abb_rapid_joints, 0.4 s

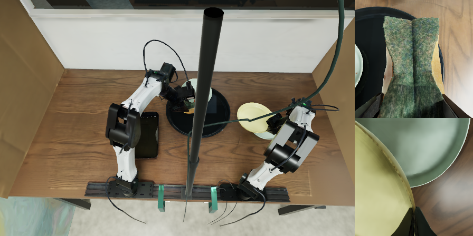R joints -36 94 66 -56 -17 24, 278 -393 105, 24 17 -96, -82 -49 -29, 2. L joints -21 107 94 -60 39 63, 348 7 192, -1 -66 -75, -100 0 2, 49. Camera -196 32 959, 53 2 -85, 3 -100 0
T_ROB_R: MoveAbsJ [-36.4,93.6,65.8,-56.0,-16.6,24.1], vmax, fine, tool0;
T_ROB_R: g_MoveTo 2.4;
T_ROB_L: MoveAbsJ [-20.8,107.4,93.7,-59.6,39.0,63.2], vmax, fine, tool0;
T_ROB_L: g_MoveTo 48.9;

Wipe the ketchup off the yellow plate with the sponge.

T_ROB_R: MoveAbsJ [-44.3,101.3,72.8,-55.5,-18.4,18.0], vmax, fine, tool0;
T_ROB_R: g_MoveTo 0.0;
T_ROB_L: g_MoveTo 44.8;
